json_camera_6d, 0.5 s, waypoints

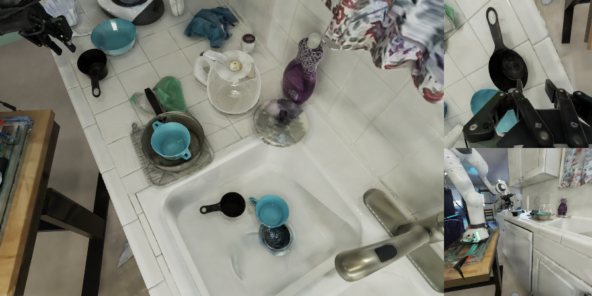R -453 -285 819, 25 43 87, -97 12 22, 39. Camera 896, 0 -45 -89
{"arm": {"position": [-0.453, -0.285, 0.819], "rotation": [0.007, 0.894, -0.449, -0.969, 0.117, 0.217], "gripper": 0.039}}

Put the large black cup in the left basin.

{"arm": {"position": [-0.433, -0.260, 0.865], "rotation": [0.005, 0.894, -0.449, -0.968, 0.116, 0.221], "gripper": 0.038}}
